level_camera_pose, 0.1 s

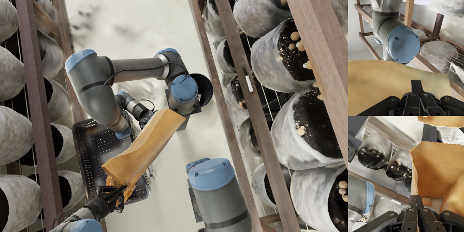R -196 977 -105, 50 74 44, -78 16 61, 2. L -66 1150 152, 70 -39 -60, 68 11 73, 0. Camera 2192, 0 98 18, 100 0 0
R451744224550574544422516561002 L484788288570461440568511573000

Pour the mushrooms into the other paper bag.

R451745224550574545422516561002 L484788289570462440568510573000
